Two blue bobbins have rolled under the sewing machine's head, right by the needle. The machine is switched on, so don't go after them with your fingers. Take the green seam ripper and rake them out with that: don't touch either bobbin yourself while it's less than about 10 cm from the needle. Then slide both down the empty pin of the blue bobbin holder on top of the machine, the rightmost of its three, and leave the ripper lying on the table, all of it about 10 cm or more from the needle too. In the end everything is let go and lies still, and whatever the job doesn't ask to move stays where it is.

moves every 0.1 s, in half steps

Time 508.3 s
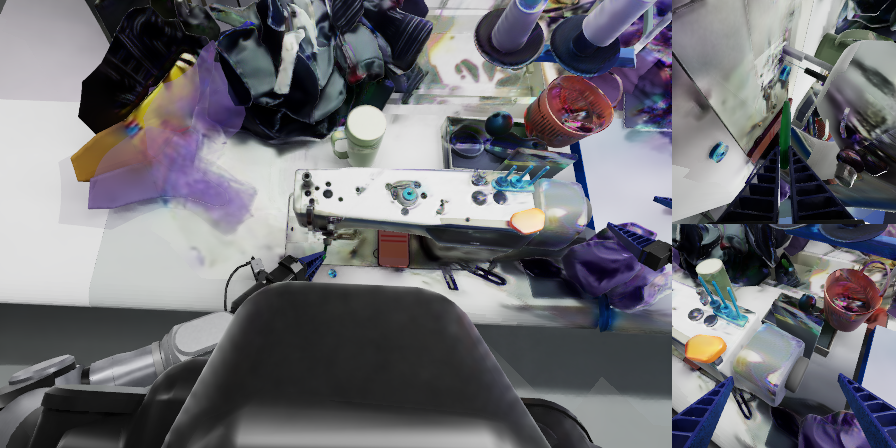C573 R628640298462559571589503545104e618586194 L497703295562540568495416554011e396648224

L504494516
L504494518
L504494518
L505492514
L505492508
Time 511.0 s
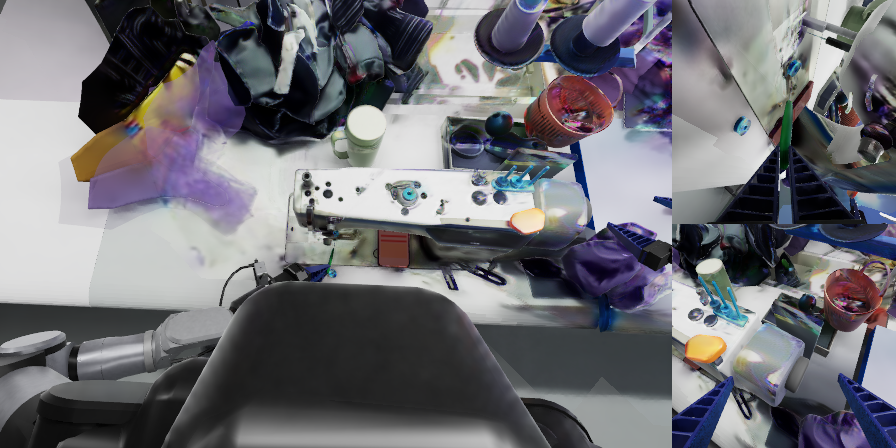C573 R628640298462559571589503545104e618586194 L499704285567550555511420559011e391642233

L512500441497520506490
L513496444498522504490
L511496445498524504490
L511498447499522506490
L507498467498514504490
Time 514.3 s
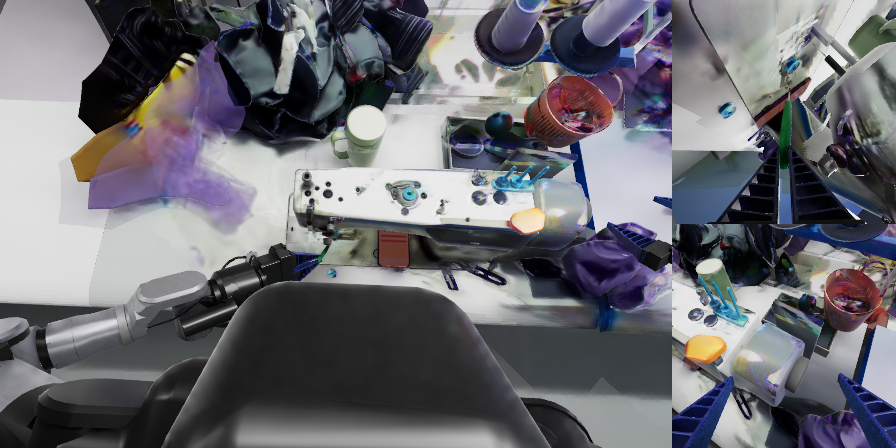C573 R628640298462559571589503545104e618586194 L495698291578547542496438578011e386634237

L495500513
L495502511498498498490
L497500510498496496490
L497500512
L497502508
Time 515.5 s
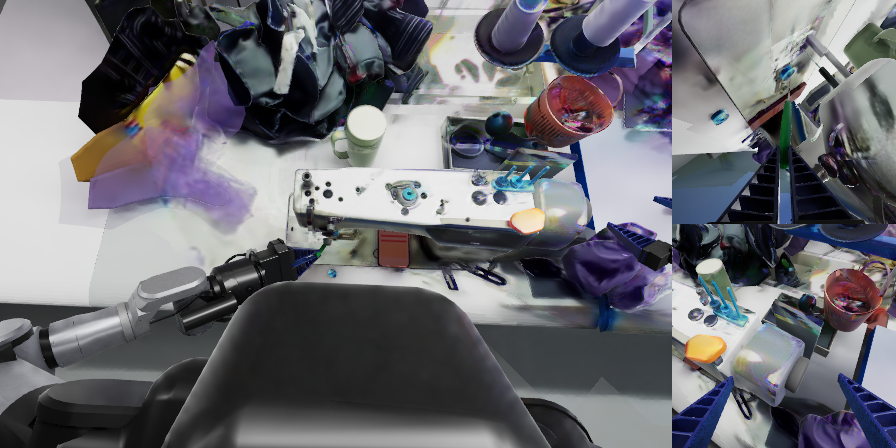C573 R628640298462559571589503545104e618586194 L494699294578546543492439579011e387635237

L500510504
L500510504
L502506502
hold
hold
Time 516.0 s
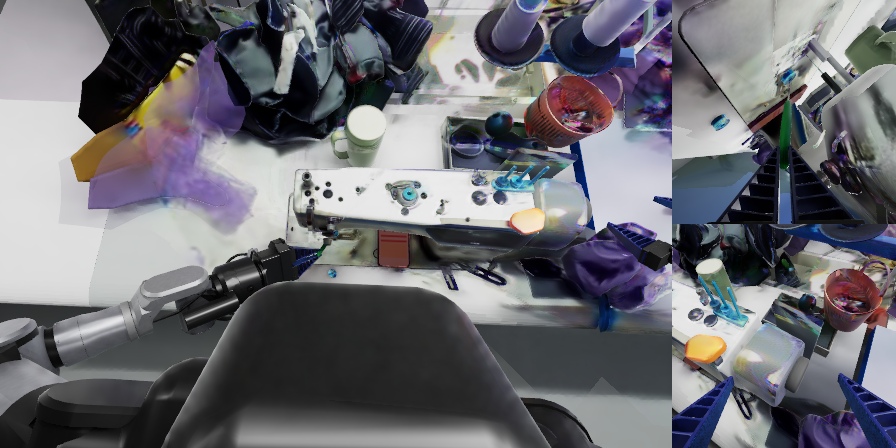C573 R628640298462559571589503545104e618586194 L494700295578546543492439579011e388636237

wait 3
L500502496
L501504490500502498490
L504502481
L506502477
L513500465496502500490
L516500458
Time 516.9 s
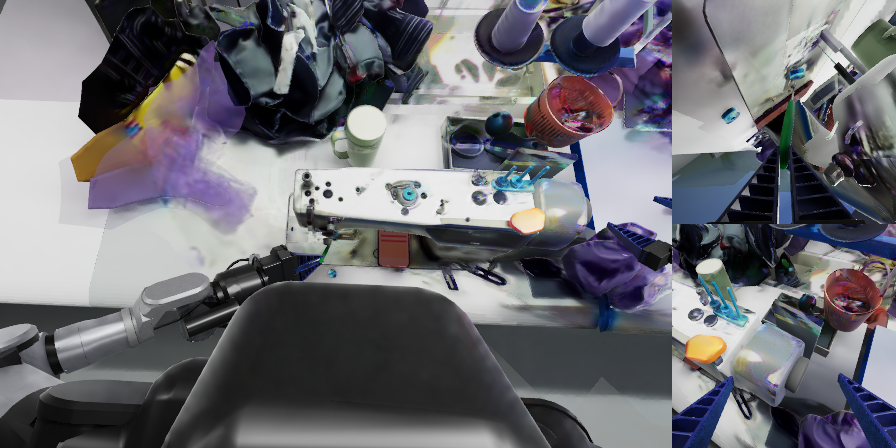C573 R628640298462559571589503545104e618586194 L496701290578546542493439579011e388637235

L519498452
L519500452496502498490
L517500452494504501490
L516498456
L516496458
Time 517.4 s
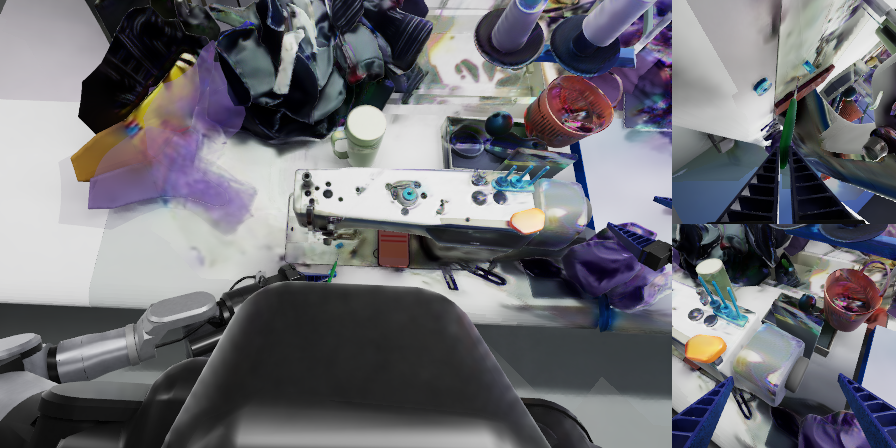C573 R628640298462559571589503545104e618586194 L500701280579547539496441581011e388638232

L516498456498502500490
L516498458
L516496462496502500490
L512498475
L506498483
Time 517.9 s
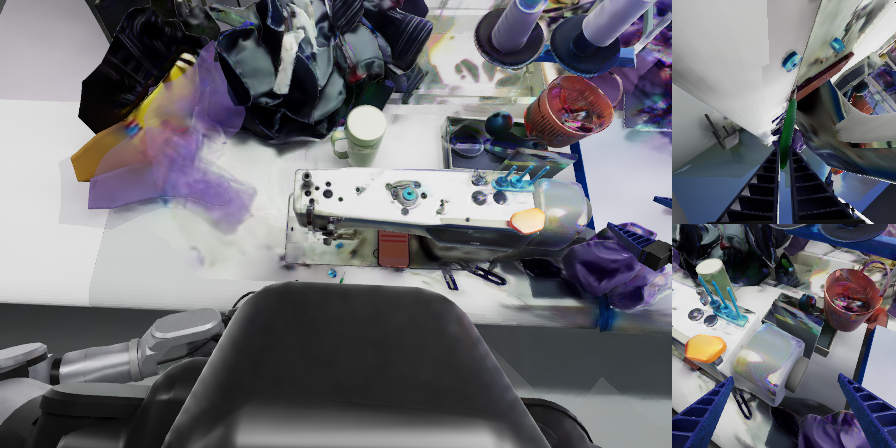C573 R628640298462559571589503545104e618586194 L504701270579549537497443582011e388639229

L506498483
L505478487
L502460496
L502470500
L502490500
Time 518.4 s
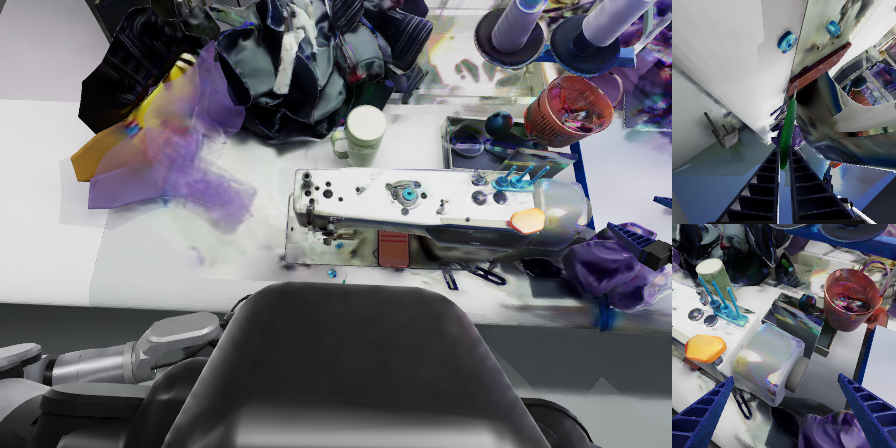C573 R628640298462559571589503545104e618586194 L504696268579549537497443582011e387637230

hold
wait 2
L494498517504508504490
L489500531509514507490
L485502548513520509490
L483504552515524511490
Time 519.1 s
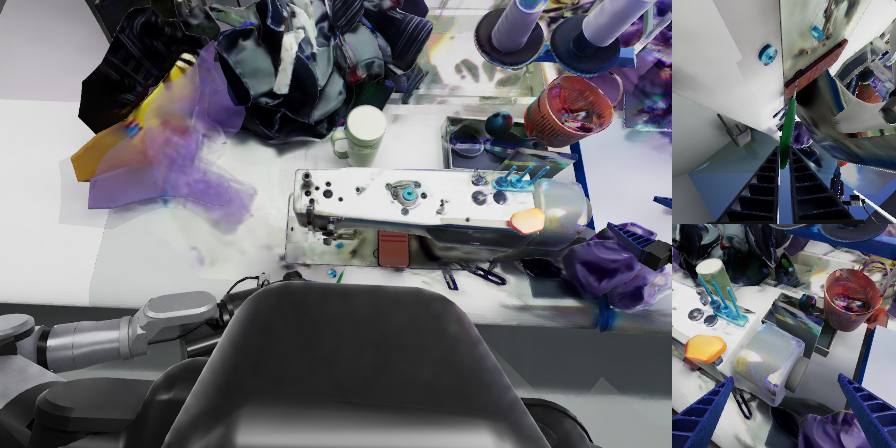C573 R628640298462559571589503545104e618586194 L502696275581550530509438578011e386632240

L474506563517524512490
L470506563515524513490
L467510555513518511490
L470510545509514507490
L482508522502508504490
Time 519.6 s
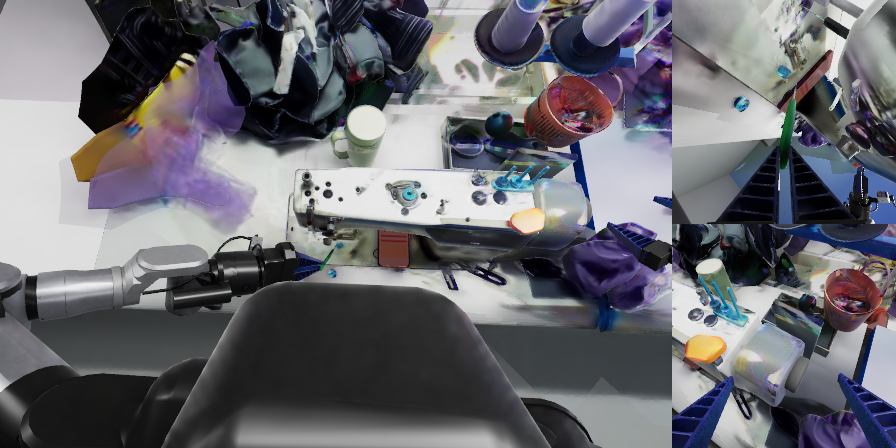C573 R628640298462559571589503545104e618586194 L496698287581554522527432568011e387621255

L493514511
L500524498
L503516488
L506504481
L510498479
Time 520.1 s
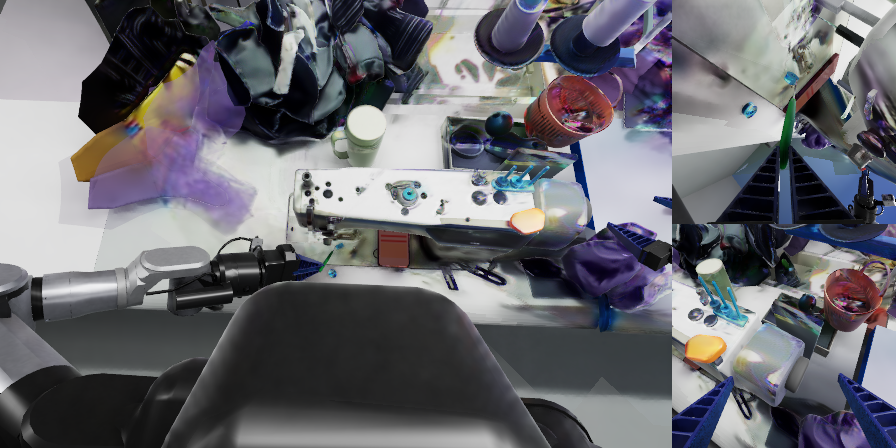C573 R628640298462559571589503545104e618586194 L496701286581555521528432568011e388622255

L507498487
L507498489
L505498489
L507498487
L505500489
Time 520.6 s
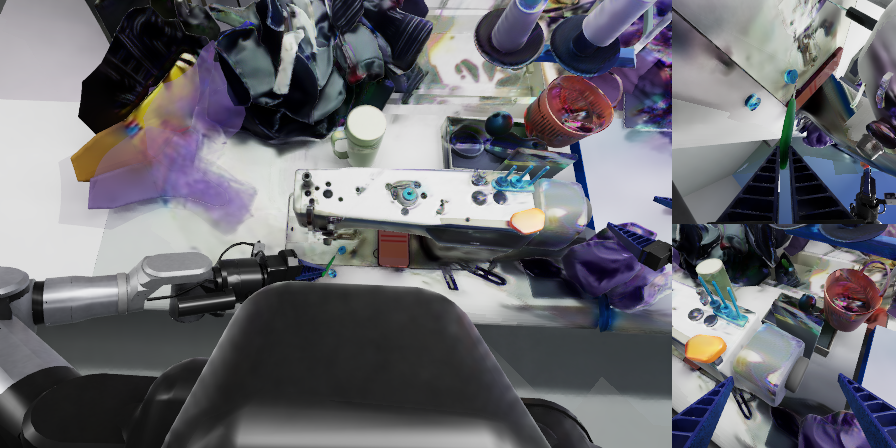C573 R628640298462559571589503545104e618586194 L497700283581555521528432568011e388623254

L507498487
L507498487
L505498491
hold
hold
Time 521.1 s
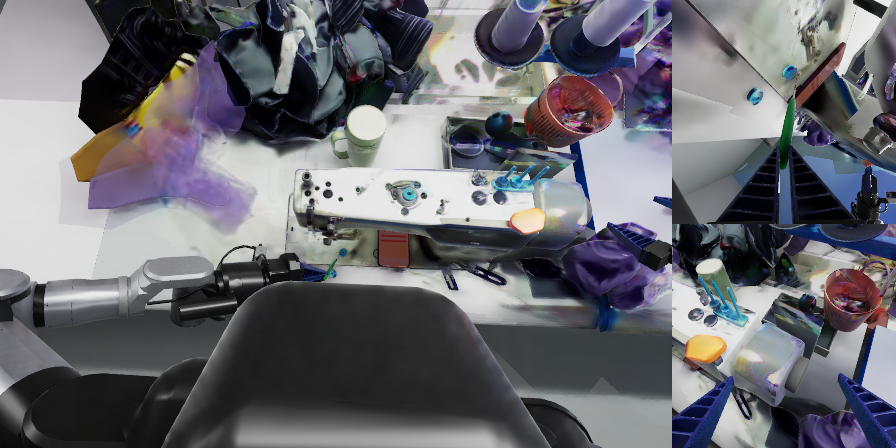C573 R628640298462559571589503545104e618586194 L498700281581554521528432568011e388624253

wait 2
L503504494504496502490
L505506489506494501490
L506506483504494502490
L505506485504492502490
L507508491
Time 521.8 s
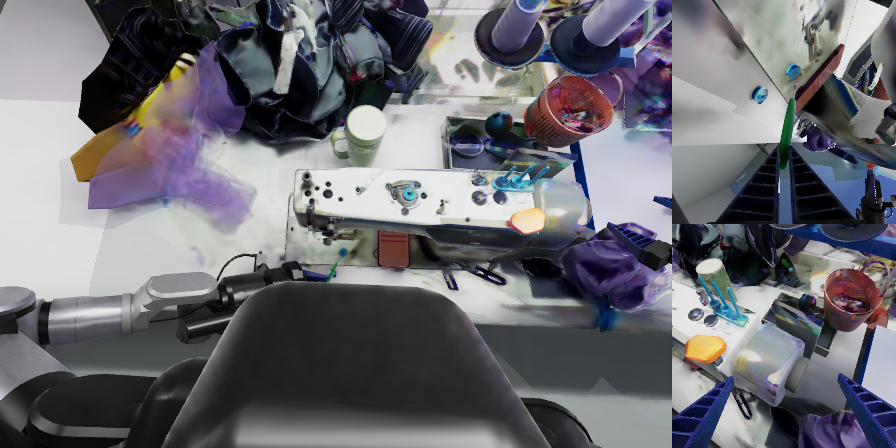C573 R628640298462559571589503545104e618586194 L499702279579555528525429566011e387629248

L504512502
L501510508
L498506504
L500504496
L503502488
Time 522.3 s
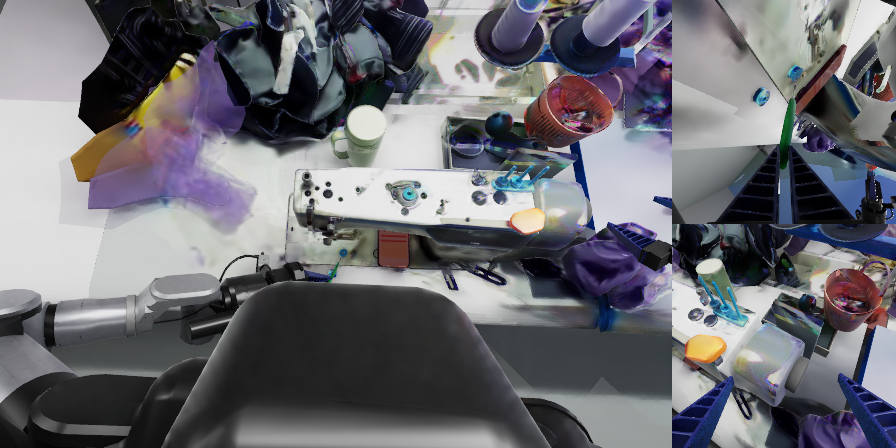C573 R628640298462559571589503545104e618586194 L500703279579554528525429566011e388630247

L508502475498498502490
L511502465
L512500457496498500490
L512500459
L512500463496498500490
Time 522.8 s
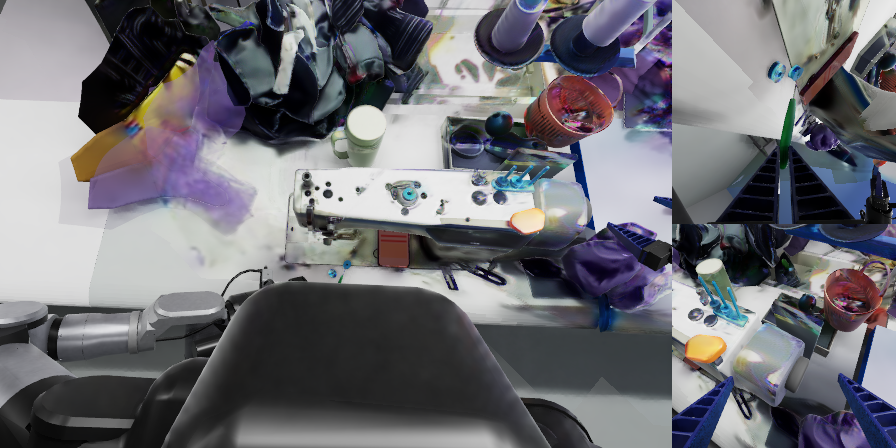C573 R628640298462559571589503545104e618586194 L503703271578555529525430567011e388633243

L511502465
L504502478
L503502486
L503502488498498502490
L501482490
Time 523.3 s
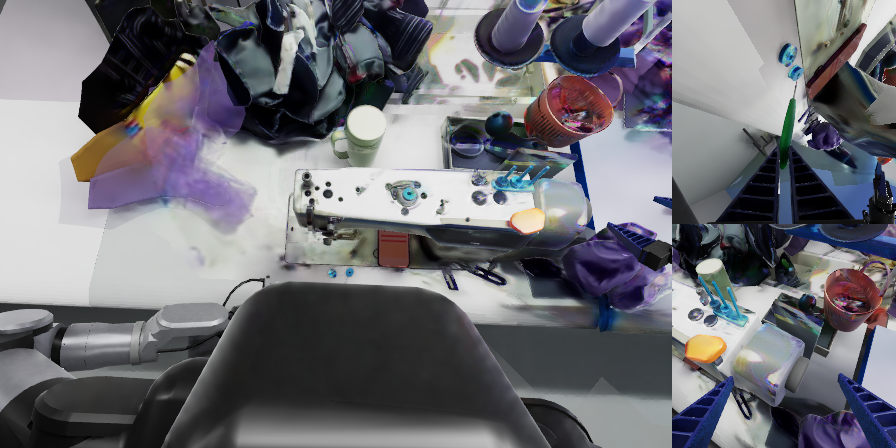C573 R628640298462559571589503545104e618586194 L504702266577556530524431568011e388635241

L499464492
L500472500
L502492500
hold
hold
L486502501508506503490
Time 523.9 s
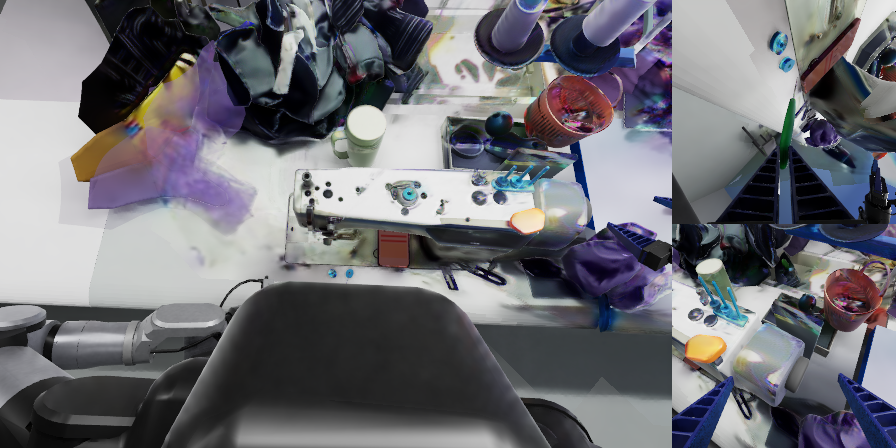C573 R628640298462559571589503545104e618586194 L504698266577556529525430567011e387632242

L474504503517512506490
L462506506521514512490
L458506506526518516490
L458502506528520515490
L458502506527520513490
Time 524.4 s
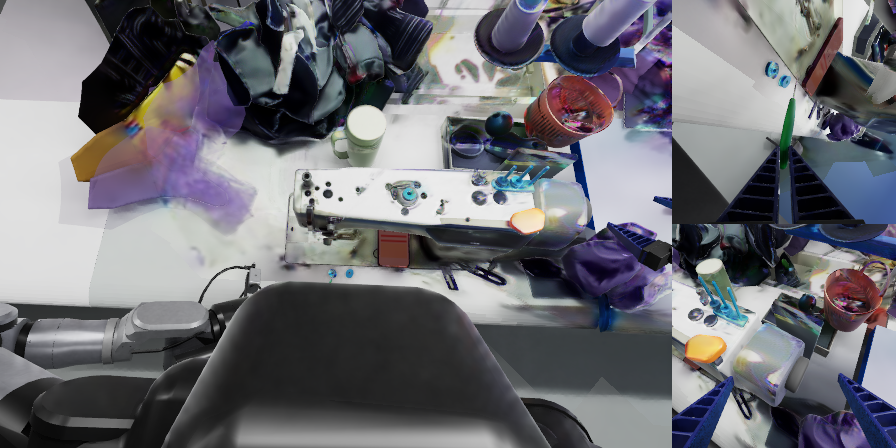C573 R628640298462559571589503545104e618586194 L494699267575558531543421545011e383625242

L458504506525520514490
L456506506525518514490
L457506508528520515490
L456508506526520516490
L458508506527520513490
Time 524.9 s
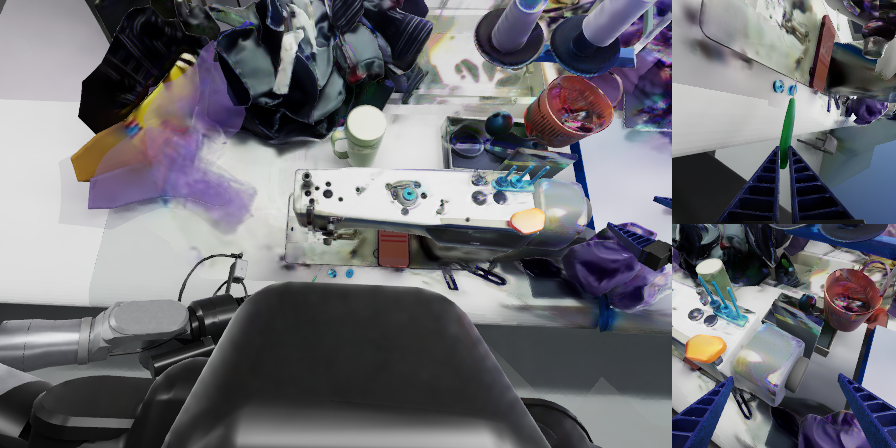C573 R628640298462559571589503545104e618586194 L485700269574560531558420518011e379617241

L457508508527518513490
L457510508526518516490
L459510508526518516490
L460512506528518515490
L460512506528520515490
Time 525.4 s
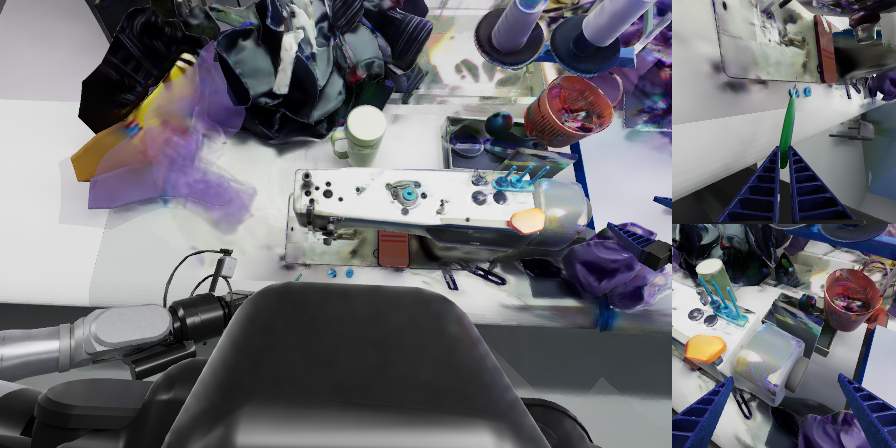C573 R628640298462559571589503545104e618586194 L474702271571561534569430482011e377612235

L460512506525520514490
L459514508525518514490
L460516506526516516490
L462516506528518515490
L464516506525518514490
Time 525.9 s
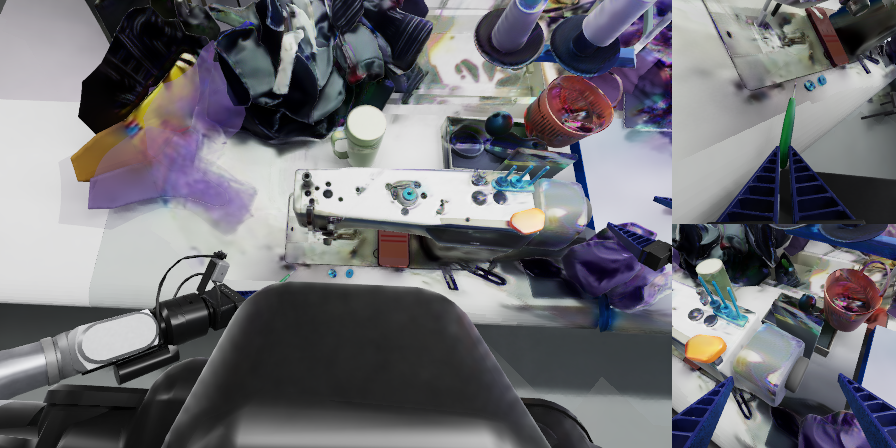C573 R628640298462559571589503545104e618586194 L465705272570561536571446455011e375612226

L461518508525516514490
L461516508526518516490
L461516508526516516490
L463516508527518513490
L462518506525518514490
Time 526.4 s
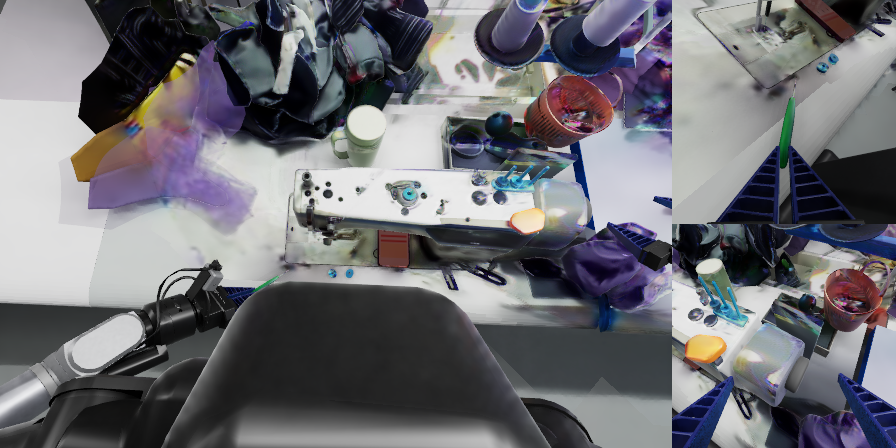C573 R628640298462559571589503545104e618586194 L456709274569560539564473428011e379620208

L461518510525516514490
L463516508525516514490
L464516506521514512490
L470516505517512510490
L476514504515508509490
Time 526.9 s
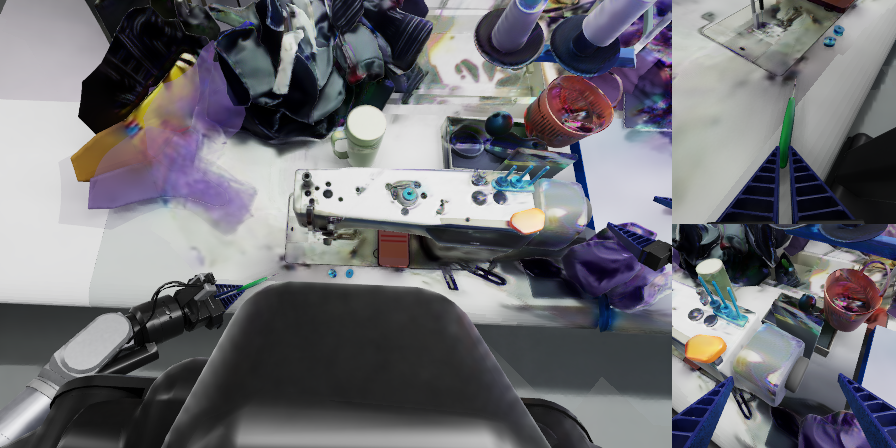C573 R628640298462559571589503545104e618586194 L448713276569559542554497416011e384626199

L486510501509504505490
L492510501
L494510501
L494510501502502500490
L494510503
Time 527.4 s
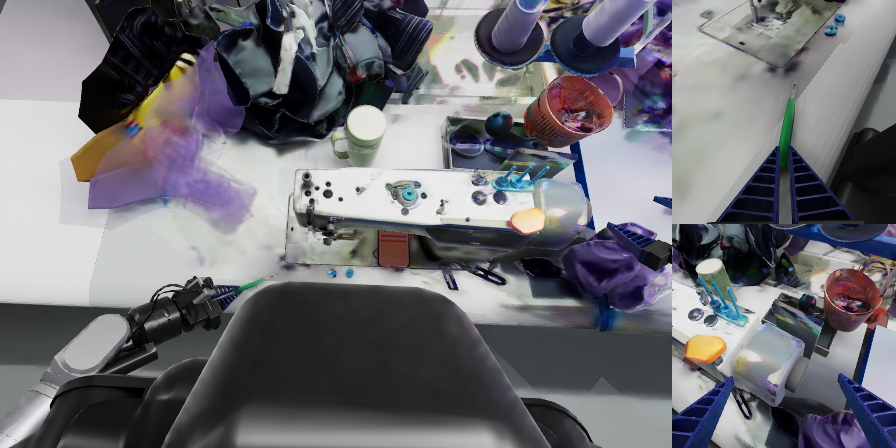C573 R628640298462559571589503545104e618586194 L446715276569559542553500415011e385628198

L494508503
L498508502
L500508502
L500504500500500500516
L500502498500500500516
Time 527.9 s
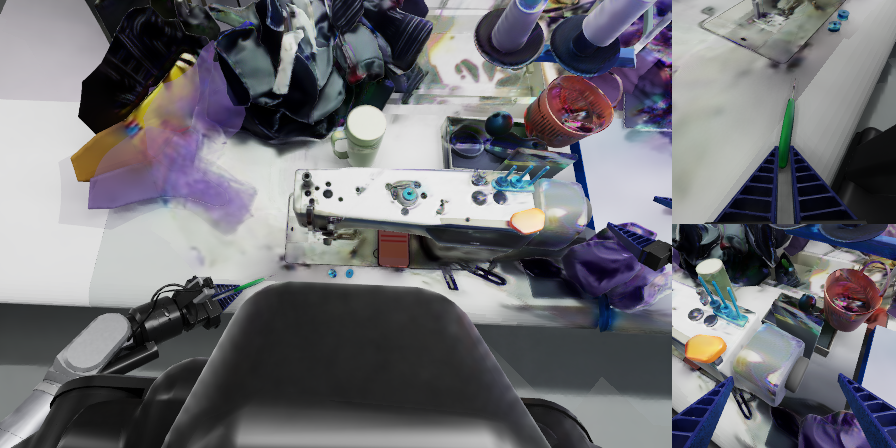C573 R628640298462559571589503545104e618586194 L445717276568559543553500415019e386630198

L500502498500500500512
hold
hold
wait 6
R478504480502494500489 L498484498
R454510460502486500489 L494470497
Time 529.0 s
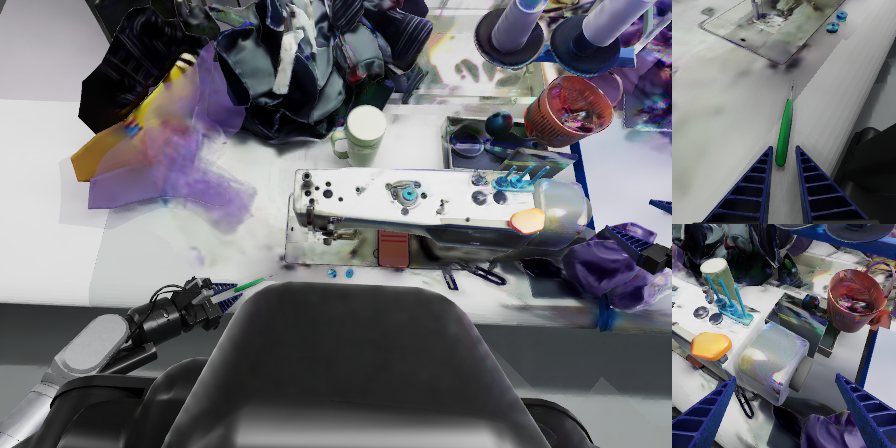C573 R627640296461559571589502546099e617586193 L445716276568559543553500415025e386629197

R467508471502490502494 L496478500
R467506473502490502484 L494478497
R454508460502486500484 L489470493
R445510451502484500491 L487466493
R465506469502490500500 L493478495
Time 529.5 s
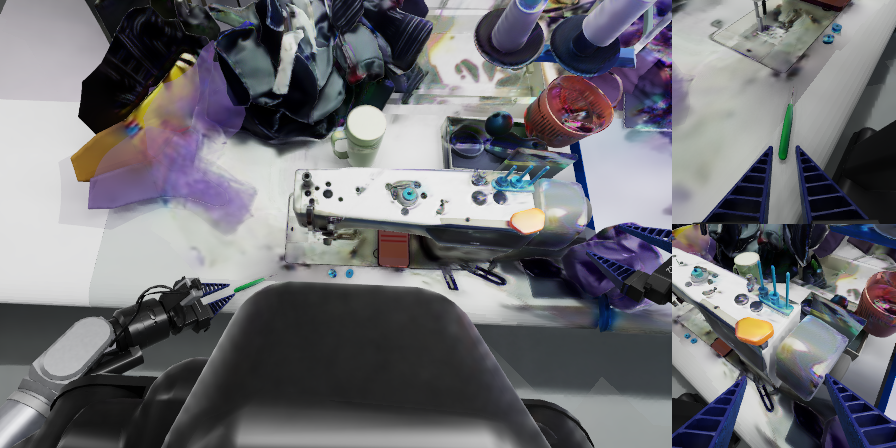C573 R615643286453557567582502557078e614589184 L442709275568559543553500415025e384623195

R463512473502490502484 L491480493
R449516469504488502485 L487472491
R438522462502486502492 L485468489
R461514476500490500500 L491480493
R460520484500492500490 L493484495
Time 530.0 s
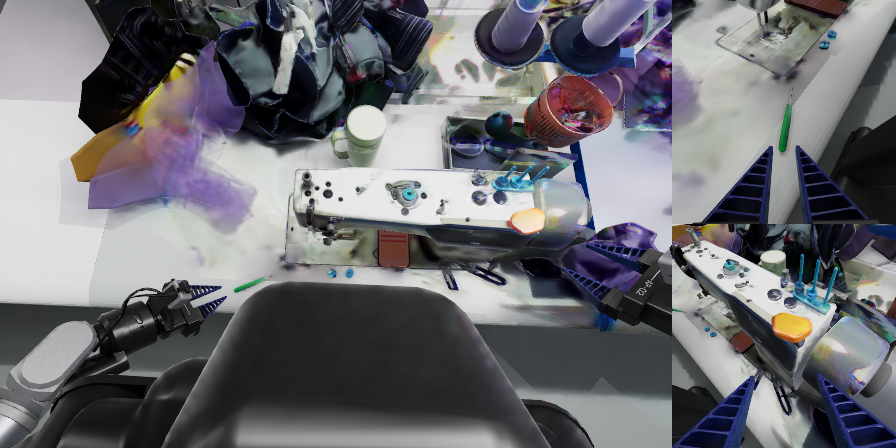C573 R603647279446555563576501565061e611592178 L439703272568559543553500415025e383617192

R446528481502488502490 L491482495
R436534478502486502495 L489480493
R461520488502492502500 L493486495
R459522492500492502500 L500494498
R447532495500492502500
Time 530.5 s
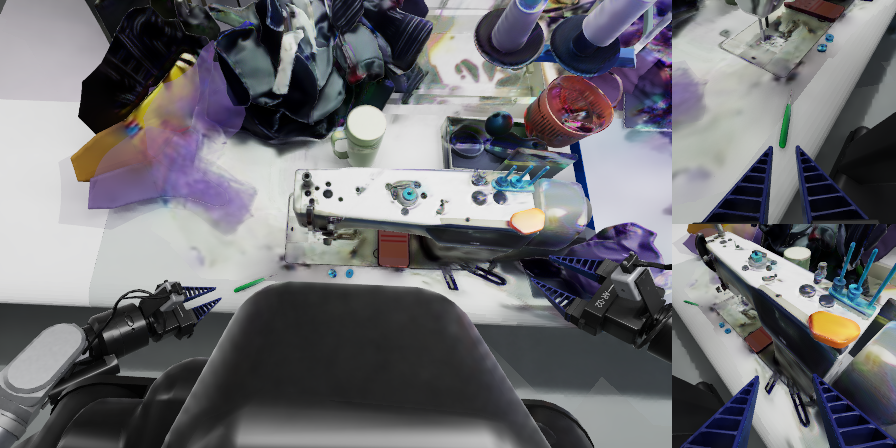C573 R591654276440554559570500572054e609595175 L438700271568559543553500415025e383614191

R435538494502490502500
R457524496502492502500
R460524498500494502494
R448536503500492500494
R436540502500490502500
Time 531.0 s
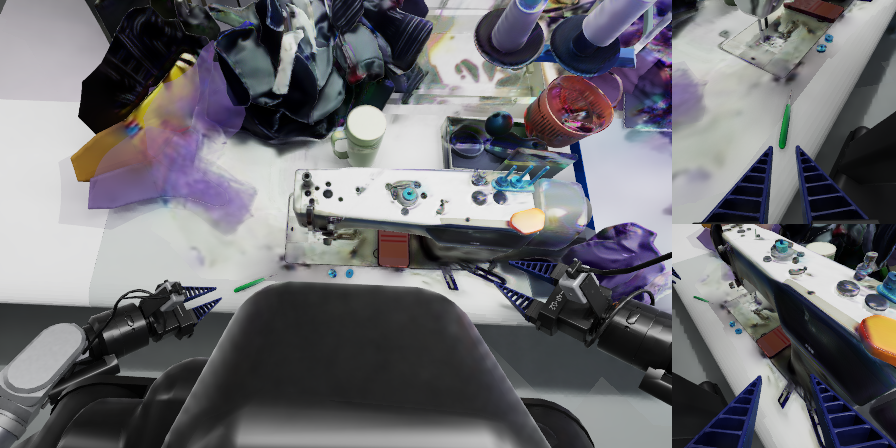C573 R578663275435553555565500576049e610598177 L438700271568559543553500415025e383614191

R458524500500494502500
R460526500500494502500
R448536505502492502500
R438542502500490502500
R458526500500492502500
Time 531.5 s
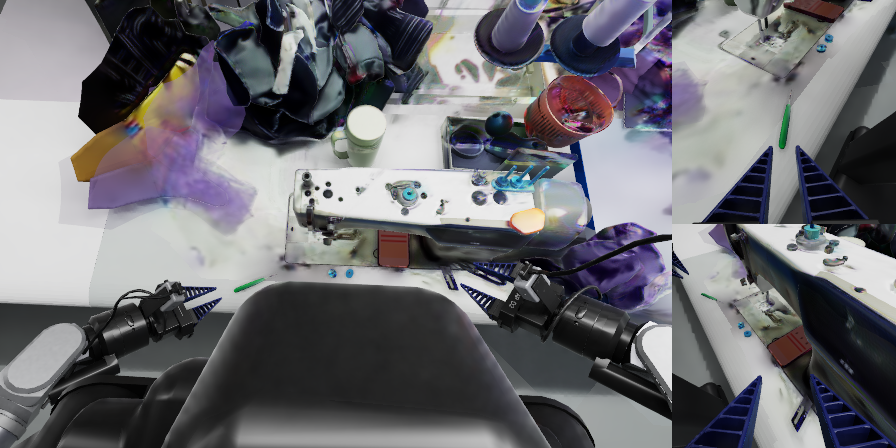C573 R566671276431552551560500580049e613601181 L438700271568559543553500415025e383614191

R458524500500492502494
R448536505502492500494
R438540502500490502500
R460524500500494502500
R460526502500494502500
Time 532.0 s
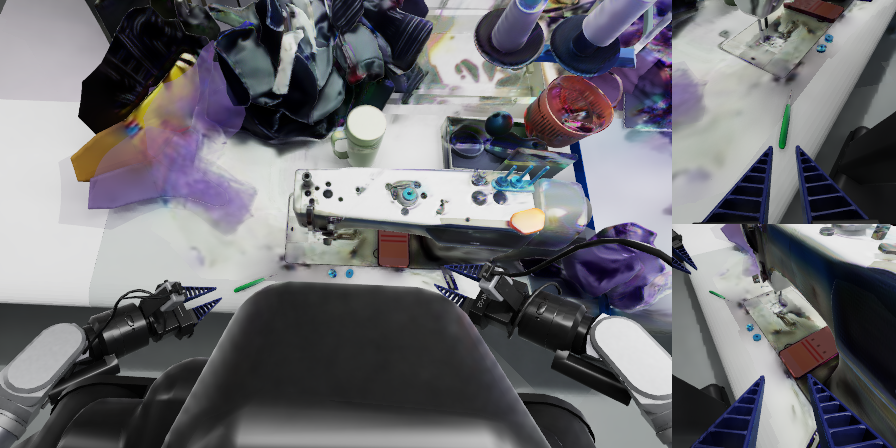C573 R554679277428551547555500584043e616606188 L438700271568559543553500415025e383614191

R448536503500492502500
R440540502500490502500
R462526502
R462526502500494502494
R452538505500492500494
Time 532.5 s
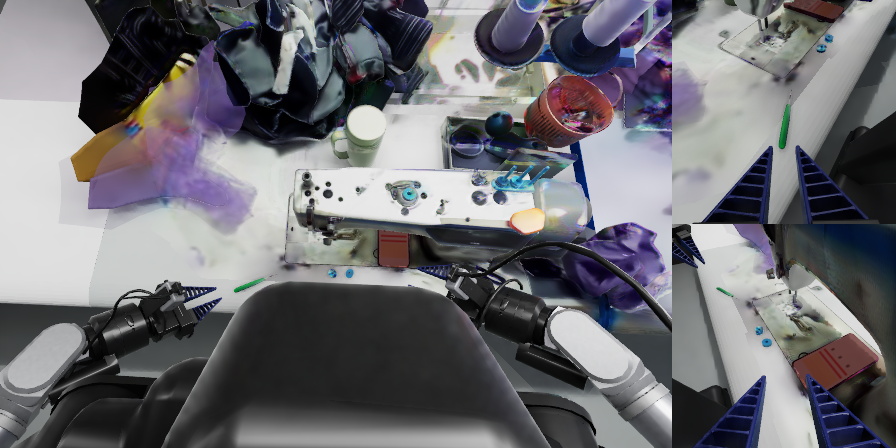C573 R542688278424550542549500587039e617613196 L438700271568559543553500415025e383614191

R440542504500492502500
R460526504
R462526504500496502500
R452538507502494500500
R442542506500494502500
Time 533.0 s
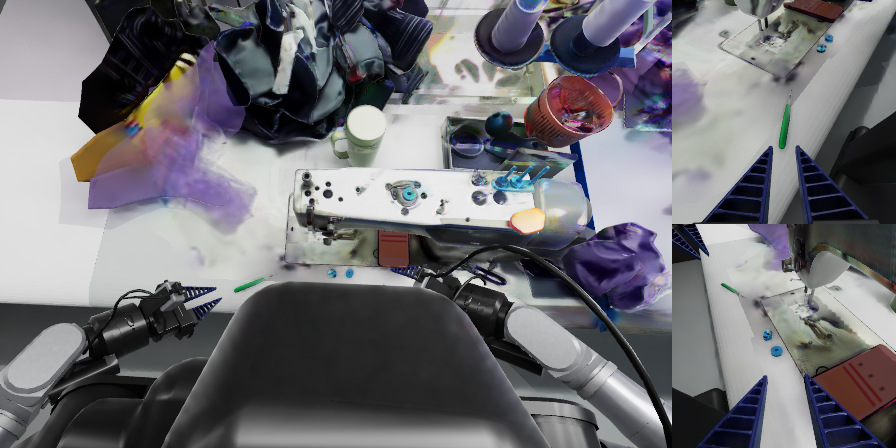C573 R529697279422549539544500590038e615624204 L438700271568559543553500415025e383614191

R462526506
R465528508500498500500
R459538512
R459534508500498502500
R469528507
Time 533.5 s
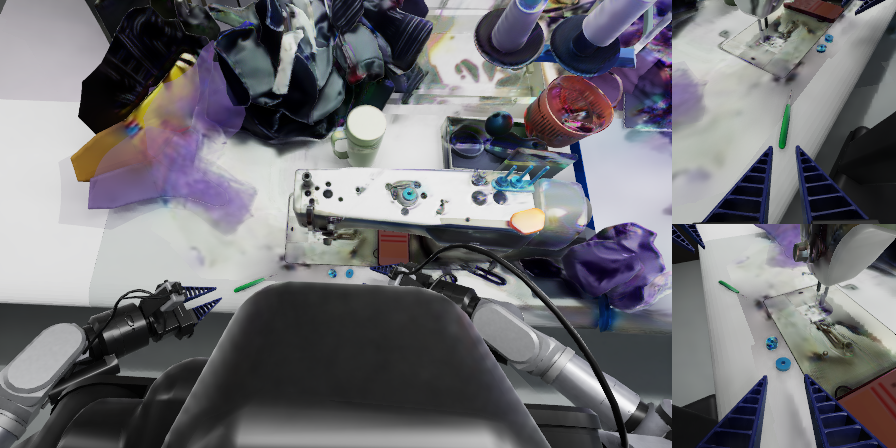C573 R520705281421548537543500590038e611634209 L438700271568559543553500415025e383614191

R482518504
R484514506
R484516506
R484514506
R488512503
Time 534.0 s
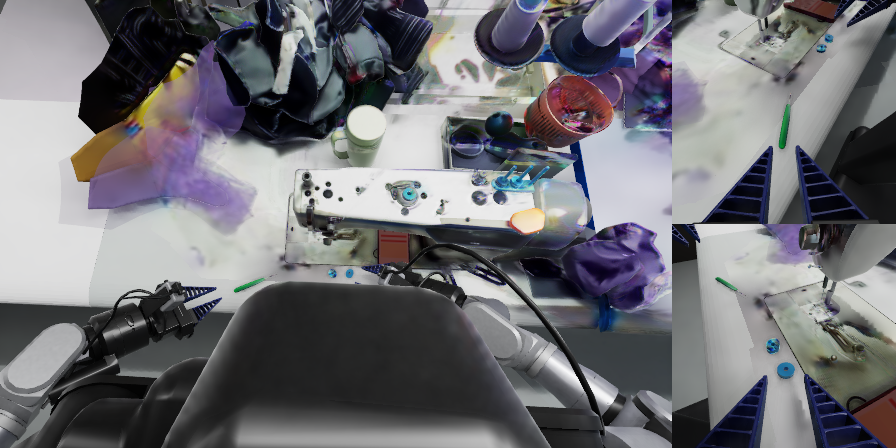C573 R516709282421548537543500590038e608638211 L438700271568559543553500415025e383614191

R488510503
R490508503
R492506503
R492508503
R492508503
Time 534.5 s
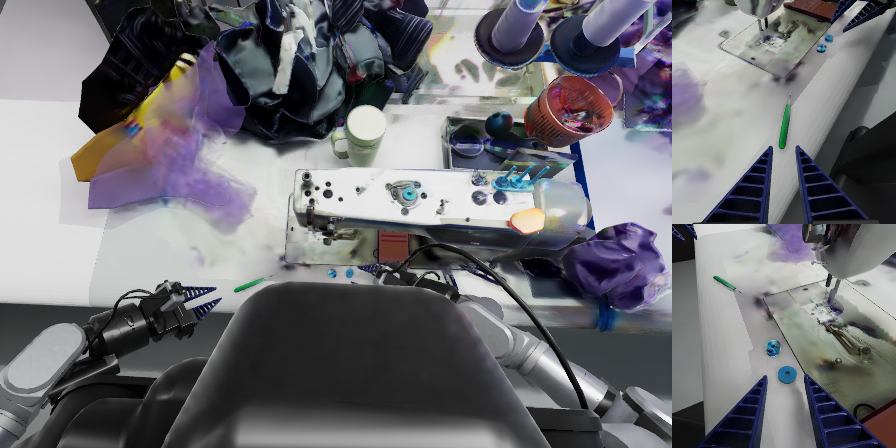C573 R514711283421548537543500590038e606640212 L438700271568559543553500415025e383614191

R494506503
R496504500
hold
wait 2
R496502502
R494506505
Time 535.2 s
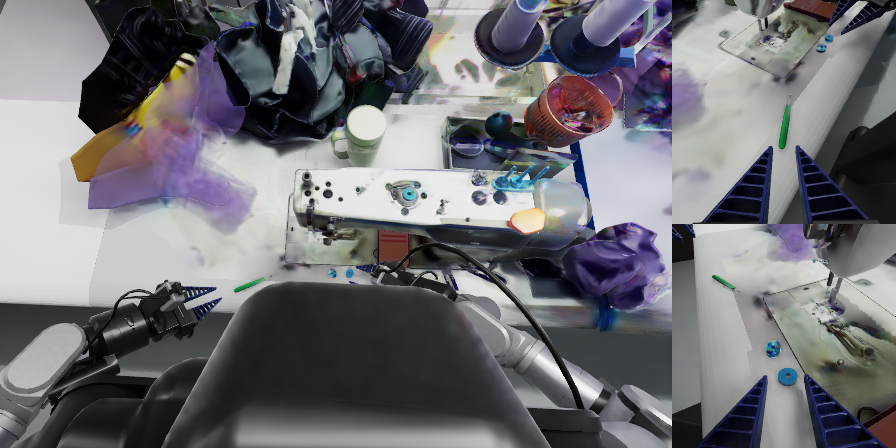C573 R513712283421548537543500590038e605641212 L438700271568559543553500415025e383614191

R494508505
R494508503
R494508501
R494508501
R496506500
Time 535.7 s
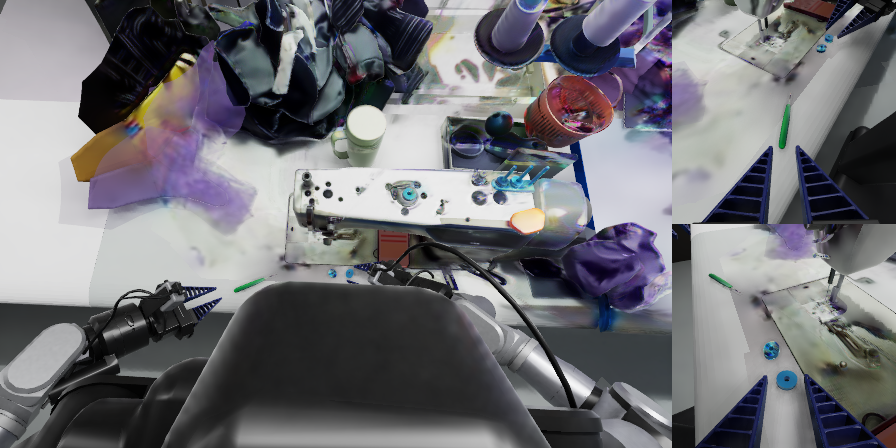C573 R511714284421548538543500590038e603643213 L438700271568559543553500415025e383614191

R496506502
R494508503
R492508503
R494508501
R494508501
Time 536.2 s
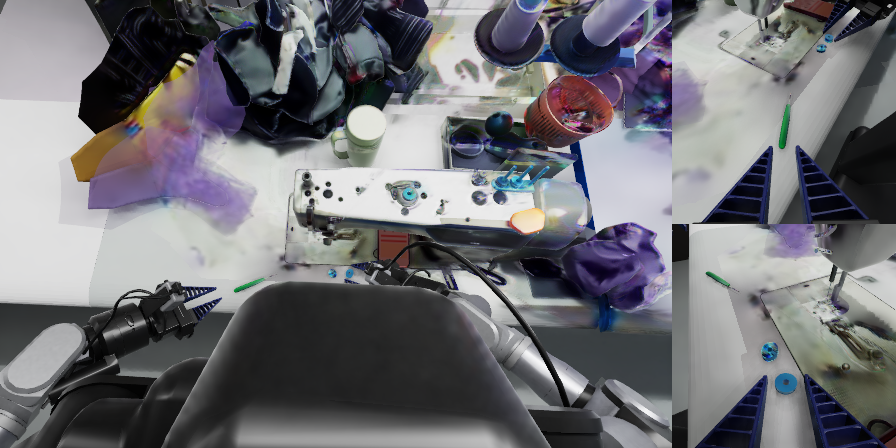C573 R510715285421548538543500590038e602645214 L438700271568559543553500415025e383614191

R494508501
R496506502
R498506500
R498508498
R498508498
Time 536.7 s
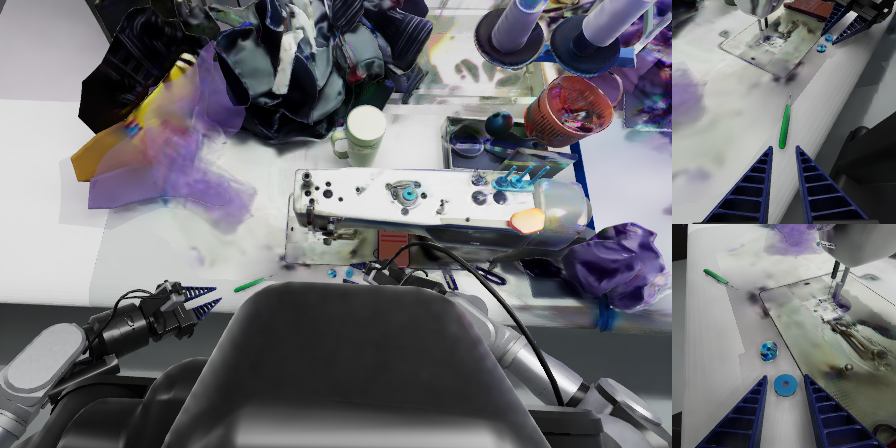C573 R509717285421548538543500590038e601646214 L438700271568559543553500415025e383614191

R500508498
R500510498
R500508498
R500500500
R500500500
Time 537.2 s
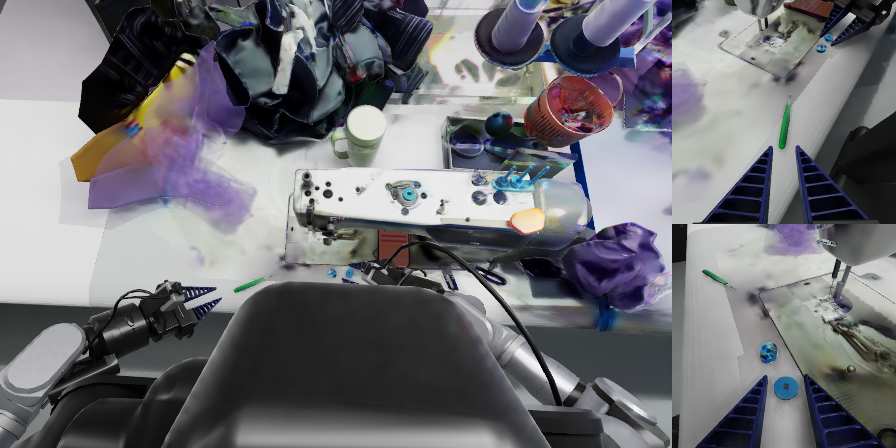C573 R509718286421548538543500590038e600647214 L438700271568559543553500415025e383614191

hold
hold
hold
R500498498
R500498498502500502462
R500500500502500502462
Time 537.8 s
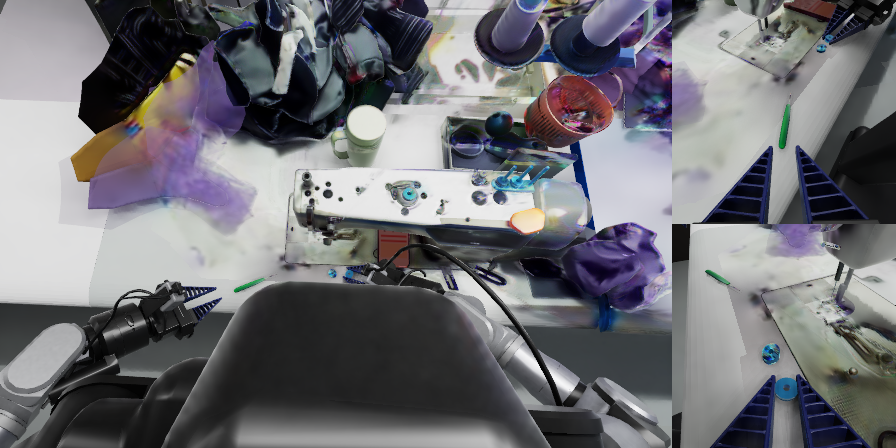C573 R508717285420547537542500591021e600647214 L438700271568559543553500415025e383614191

R502502502498502500478
R502502502500500500481
R502502500502500500481
R502502500500500500481
hold
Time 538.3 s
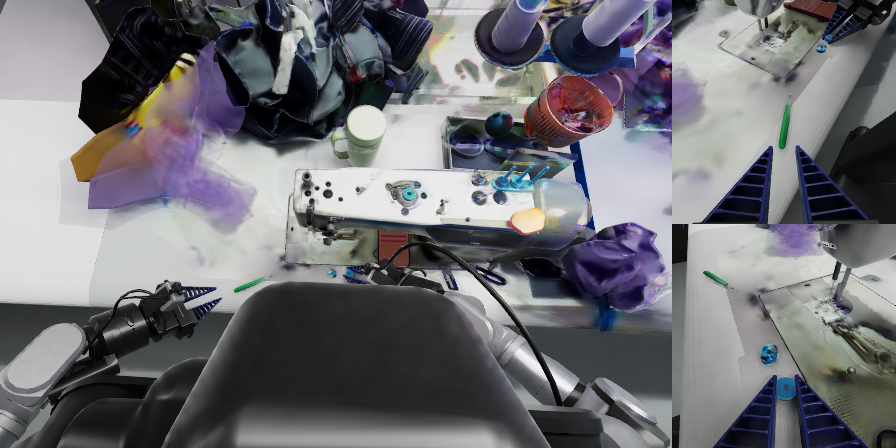C573 R508717286420547538543500590020e600647214 L438700271568559543553500415025e383614191

hold
hold
hold
R515476488
R530452479
